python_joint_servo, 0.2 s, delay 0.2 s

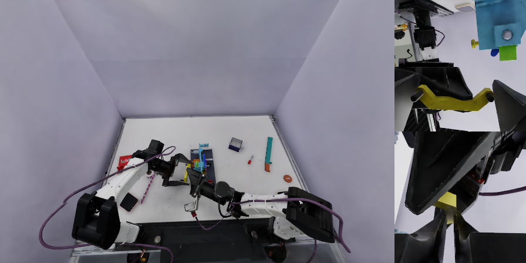R joints 63 89 33 52 2 -100, 235 71 216, 48 87 -6, -13 14 98, 10. L joints -17 86 60 -50 52 -96, 235 75 194, -8 -79 -61, 96 -23 18, 93. Camera -55 41 878, 62 -2 -79, -4 -100 0
right.servo_j([1.101, 1.551, 0.568, 0.910, 0.041, -1.748])
right.gripper.move(0.010)
left.servo_j([-0.298, 1.507, 1.056, -0.871, 0.904, -1.668])
left.gripper.move(0.093)

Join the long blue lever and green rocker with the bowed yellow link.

right.servo_j([1.098, 1.546, 0.567, 0.895, 0.036, -1.744])
right.gripper.move(0.000)
left.servo_j([-0.295, 1.506, 1.049, -0.862, 0.912, -1.668])
left.gripper.move(0.095)
